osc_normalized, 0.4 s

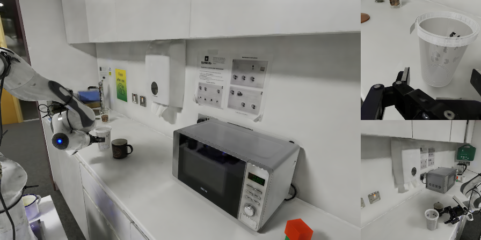R 427 316 90, 64 67 -38, 72 -69 0, 87. Camera 74 -784 571, 65 70 -31, 74 -67 4

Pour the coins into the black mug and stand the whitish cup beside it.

[0.001, 0.001, 0.001, 0.000, 0.000, 0.000, -1.00]
